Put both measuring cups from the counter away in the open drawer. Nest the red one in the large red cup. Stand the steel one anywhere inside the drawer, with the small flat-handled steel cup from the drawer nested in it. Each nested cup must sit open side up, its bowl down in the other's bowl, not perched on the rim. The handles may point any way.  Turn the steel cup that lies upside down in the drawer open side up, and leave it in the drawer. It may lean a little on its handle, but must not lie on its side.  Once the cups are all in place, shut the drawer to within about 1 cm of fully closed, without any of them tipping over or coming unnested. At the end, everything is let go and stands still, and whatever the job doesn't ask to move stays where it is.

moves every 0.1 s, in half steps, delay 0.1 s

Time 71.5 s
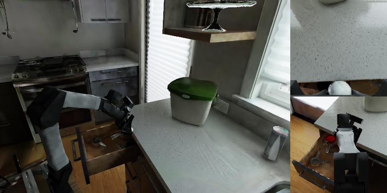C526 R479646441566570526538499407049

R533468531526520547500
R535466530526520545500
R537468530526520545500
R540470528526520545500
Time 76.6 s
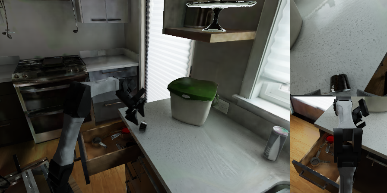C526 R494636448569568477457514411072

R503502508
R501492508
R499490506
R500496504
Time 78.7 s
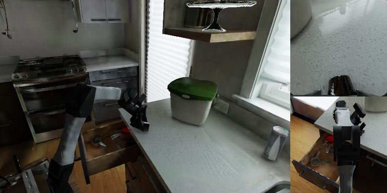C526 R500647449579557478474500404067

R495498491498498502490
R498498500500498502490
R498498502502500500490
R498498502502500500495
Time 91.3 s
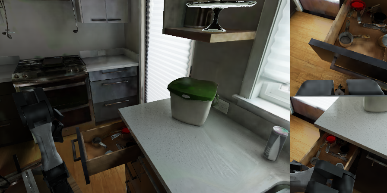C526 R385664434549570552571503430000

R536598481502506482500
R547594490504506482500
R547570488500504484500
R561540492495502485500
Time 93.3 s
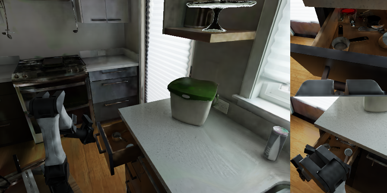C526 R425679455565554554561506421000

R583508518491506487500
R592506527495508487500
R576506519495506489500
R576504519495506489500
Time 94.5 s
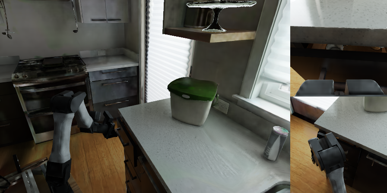C526 R456679469575545548552503415000

R564520502490500497500
R555520497490500497500
R546516498490500497500
R542514500492500497500
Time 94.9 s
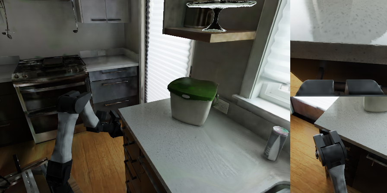C526 R464680472576545547552502414000

R534512499494500499500
R527512495494500499500
R525510494
R525510492
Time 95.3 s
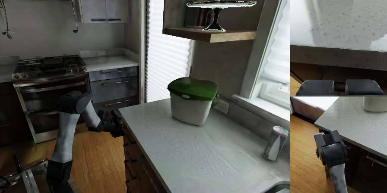C526 R466680473576545547552501415000

R500490482496500500525
R475472469496502500525
R450452459498502498540
R434428455502502496523
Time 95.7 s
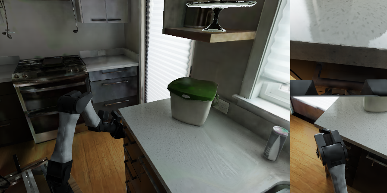C526 R465680470576548545552497415031

R420426456504500498538
R420434452504502498523
R450462457504504500513
R475482467506506501500
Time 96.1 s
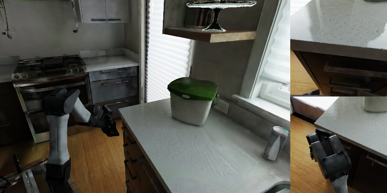C526 R453668466575546546554497416075

R491502473
R493508471
R495508471
R495508473
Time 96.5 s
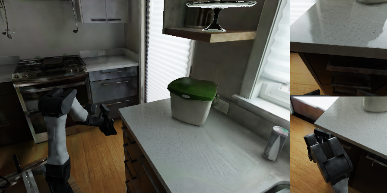C526 R452666466576545546552500415074

R496504482
R497498492
R498496496
hold
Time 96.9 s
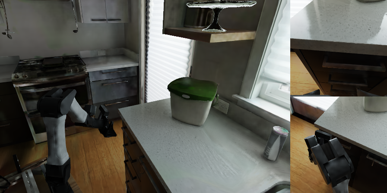C526 R451667463577546545551499414074

hold
hold
hold
hold
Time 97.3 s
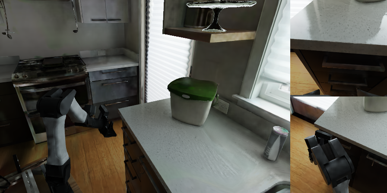C526 R451667462577546545551499414074

hold
hold
hold
hold
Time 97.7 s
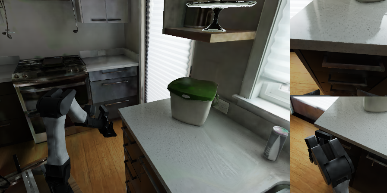C526 R451667462577546545551499414074

hold
hold
hold
hold
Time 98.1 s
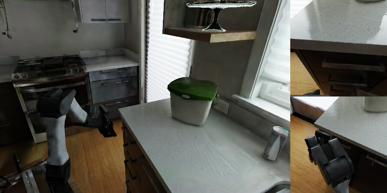C526 R451667462577546545551499414074

hold
hold
hold
hold
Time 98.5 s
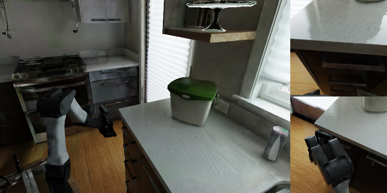C526 R451667462577546545551499414074

done
